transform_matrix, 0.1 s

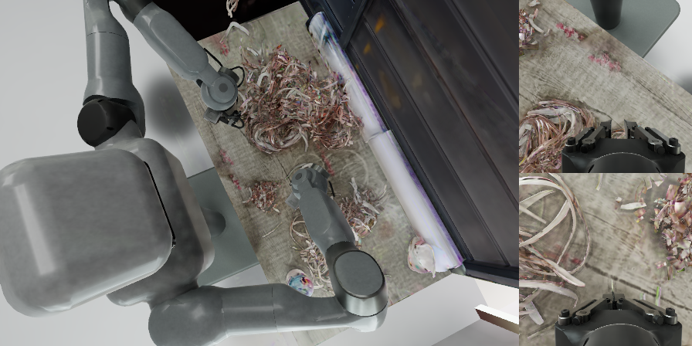R 404 -38 16, 9 5 -99, -50 87 0, 2. L 251 259 134, 0 0 -100, -64 77 0, 20. Camera 211 -112 1220, 6 15 -99, 92 -39 0
right matrix: -0.861 -0.501 0.087 0.404 -0.498 0.866 0.050 -0.038 -0.100 0.000 -0.995 0.016; gripper: 0.002
left matrix: -0.766 -0.643 -0.001 0.251 -0.643 0.766 0.004 0.259 -0.002 0.004 -1.000 0.134; gripper: 0.020

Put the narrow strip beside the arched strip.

right matrix: -0.862 -0.499 0.092 0.406 -0.496 0.867 0.054 -0.037 -0.107 0.001 -0.994 0.015; gripper: 0.000
left matrix: -0.765 -0.644 0.000 0.252 -0.644 0.765 0.005 0.259 -0.003 0.003 -1.000 0.134
